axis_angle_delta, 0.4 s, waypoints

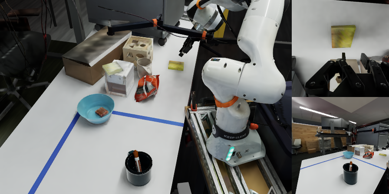R 664 23 108, 7 50 -86, -95 29 9, 43. Camera -671 390 987, 74 -9 -66, -12 -99 0

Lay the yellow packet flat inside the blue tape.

position: 1.0 -0.4 -1.4; rotation: -0.25 -0.91 -0.34 4.7; gripper: 4.4
